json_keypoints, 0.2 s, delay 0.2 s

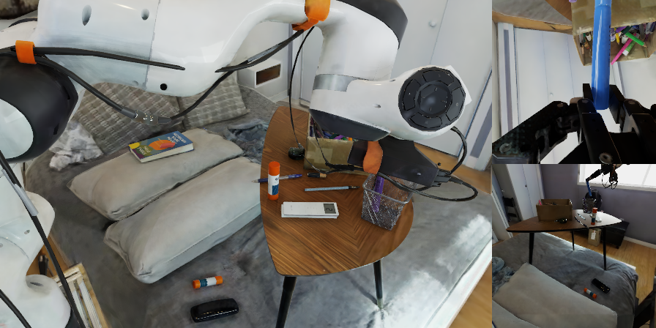R 724 -195 239, 69 50 -52, -54 84 10, 18. Camera 131 -523 575, 47 66 -58, 81 -59 -2
{"arm": {"points": [641.2, -255.5, 301.9, 734.0, -210.8, 237.5, 713.7, -179.2, 241.4]}}

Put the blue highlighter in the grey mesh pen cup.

{"arm": {"points": [654.5, -300.8, 293.9, 751.4, -244.6, 249.7, 741.0, -227.8, 252.7]}}
